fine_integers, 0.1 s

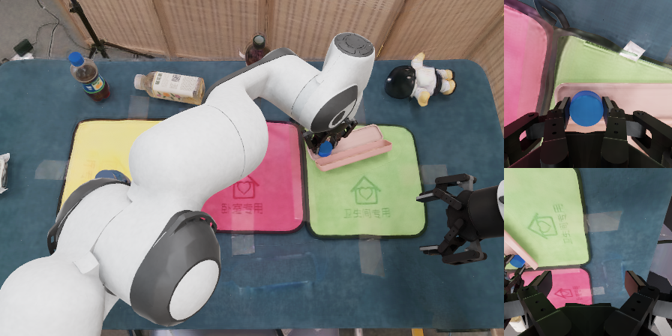R 391 -320 207, 1 42 -91, -100 2 0, 85. L 617 -176 30, -12 -5 -99, 40 -92 0, 37. Camera 235 -11 836, 36 2 -93, 7 -100 1
39087,-32029,20695,-19543,19976,4300,8472,61655,-17554,3029,30460,6358,-1992,3735

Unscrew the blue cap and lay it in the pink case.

39093,-32003,20715,-19529,19970,4312,8498,61896,-17507,3712,30414,6401,-1976,45
